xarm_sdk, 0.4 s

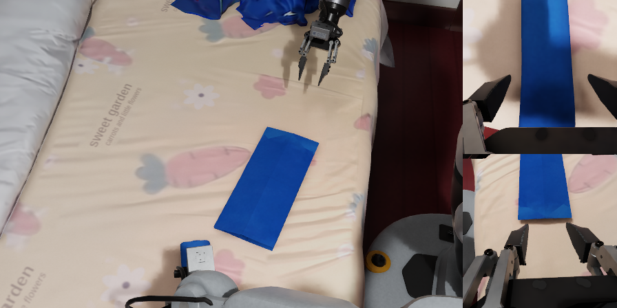R 434 -212 142, 4 71 -71, 100 -5 0, 50. L 477 400 47, 21 -37 -91, -88 -48 -1, 96. Camera 275 777 1005, 23 -60 -76, -93 -36 0
right.set_servo_cartesian([434.3, -211.7, 142.1, 179.9, -45.0, 87.3])
right.set_gripper_position(436)
left.set_servo_cartesian([476.6, 399.6, 46.6, -179.6, -25.0, -61.7])
left.set_gripper_position(827)

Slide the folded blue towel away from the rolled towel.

right.set_servo_cartesian([434.2, -211.8, 141.9, 179.8, -45.0, 87.4])
right.set_gripper_position(430)
left.set_servo_cartesian([476.2, 401.3, 28.4, -179.7, -24.9, -61.5])
left.set_gripper_position(837)
